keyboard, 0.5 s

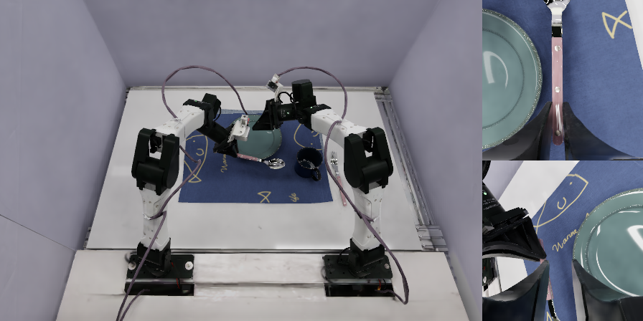R 53 808 626, -92 35 18, 37 62 69, 27. L -21 865 548, 75 64 -19, -24 0 -97, 12. Camera 960, 0 86 51, 100 0 0

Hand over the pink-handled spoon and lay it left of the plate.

R> d21 f6 s57 i17 q9 l6 x1 L> x12
